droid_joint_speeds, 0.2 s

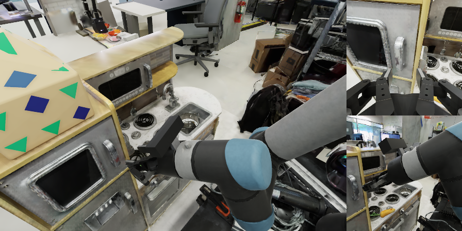R joints -166 -72 140 -217 -86 -2, 487 274 345, 81 27 -52, 31 -95 0, 42. Camera 230 393 737, 53 -51 -68, -69 -72 0

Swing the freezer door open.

[0.02, 0.04, -0.04, 0.02, -0.03, 0.02, 0.51]
